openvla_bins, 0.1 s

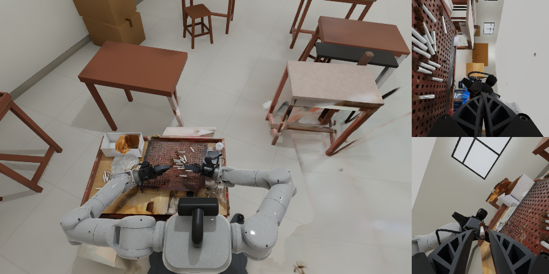R -111 164 1189, -97 -23 2, 3 -1 100, 21. L -202 165 1192, 93 -28 22, 2 -58 -82, 3. Camera 1255, 2 -56 -83

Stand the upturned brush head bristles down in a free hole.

128 128 128 128 128 127 59 128 128 128 128 128 128 0
